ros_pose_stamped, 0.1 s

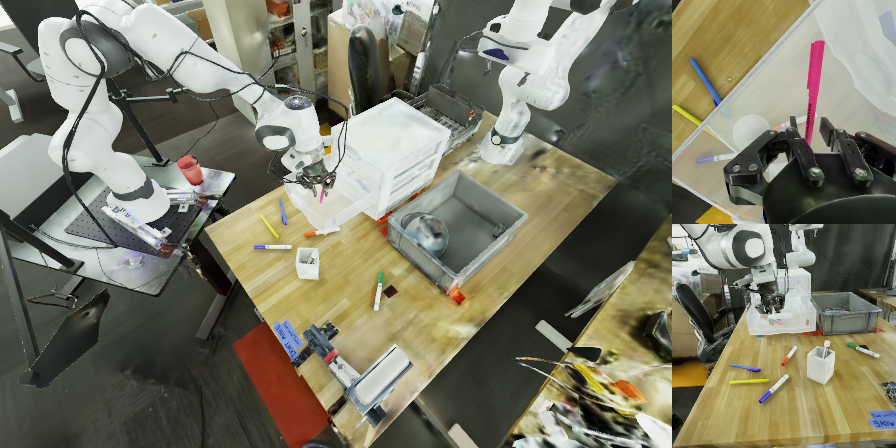R 624 166 155, 14 3 -99, 98 14 14, 32. Camera 861 -492 924, -16 57 -81, 97 26 0
pose: {position: {x: 0.6244, y: 0.1664, z: 0.1545}, orientation: {x: 0.655, y: 0.752, z: 0.057, w: 0.045}}
gripper: {position: 0.0316}

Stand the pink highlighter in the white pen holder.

pose: {position: {x: 0.6236, y: 0.1648, z: 0.1574}, orientation: {x: 0.655, y: 0.753, z: 0.059, w: 0.033}}
gripper: {position: 0.0324}
